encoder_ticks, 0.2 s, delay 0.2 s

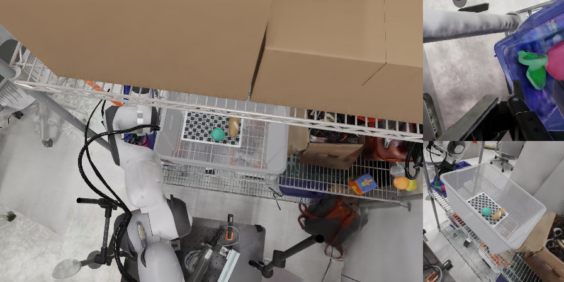R joints 23 61 1 -58 17 102 121, 609 350 122, -39 17 -91, 89 -19 -42, 35. Camera 324 -40 1328, 28 5 -96, 17 -99 0
2306,2747,2065,1388,2241,3205,3425,35

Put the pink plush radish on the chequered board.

2305,2772,2067,1431,2266,3191,3418,36
